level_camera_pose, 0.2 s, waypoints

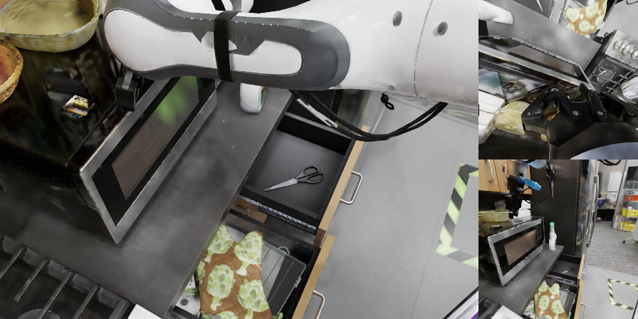R -173 579 514, -24 97 5, -12 2 -99, 52. Camera 964, 0 83 55, 100 0 0
R457645379476597505488502401052

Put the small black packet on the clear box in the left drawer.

R447645380477597505483501402052
